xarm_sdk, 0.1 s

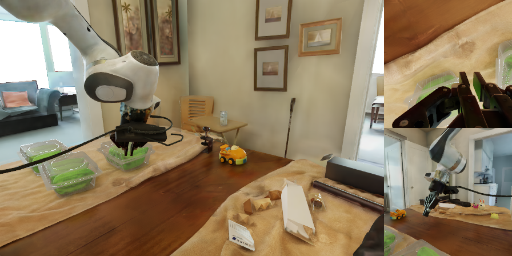R 540 259 150, 6 50 -87, -94 32 12, 15. Camera 201 -448 435, 64 72 -27, 75 -66 -2
arm.set_servo_cartesian([540.3, 258.7, 149.7, 171.8, 29.0, -112.9])
arm.set_gripper_position(140)

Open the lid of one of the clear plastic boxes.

arm.set_servo_cartesian([563.1, 291.0, 142.2, 174.4, 33.9, -104.2])
arm.set_gripper_position(84)
